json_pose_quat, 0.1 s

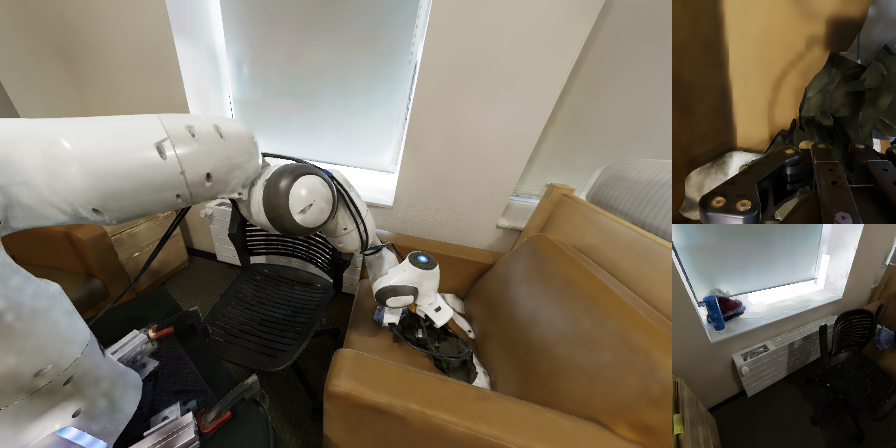R 677 -316 -206, 24 -13 -96, 89 43 16, 9. Camera 98 -358 458, 70 52 -48, 62 -78 7
{"arm": {"position": [0.677, -0.316, -0.206], "rotation": [0.135, 0.532, 0.836, 0.010], "gripper": 0.009}}

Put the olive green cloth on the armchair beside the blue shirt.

{"arm": {"position": [0.670, -0.309, -0.204], "rotation": [0.135, 0.524, 0.841, 0.010], "gripper": 0.000}}
